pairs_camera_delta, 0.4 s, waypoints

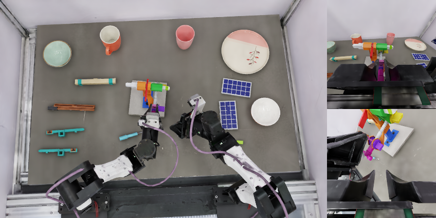R 48 60 1340, -74 -34 58, 67 -34 65, 34. L -36 -8 1305, 9 -96 25, 99 8 -7, 16. Camera 1441, 0 -26 -97

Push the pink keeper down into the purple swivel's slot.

R: position x=+0 y=+0 z=+0 rotation rx=+0.2 ry=-0.4 rz=-0.1 grip=+1 | L: position x=+0 y=+1 z=+7 rotation rx=+0.3 ry=-0.4 rz=-0.4 grip=-16
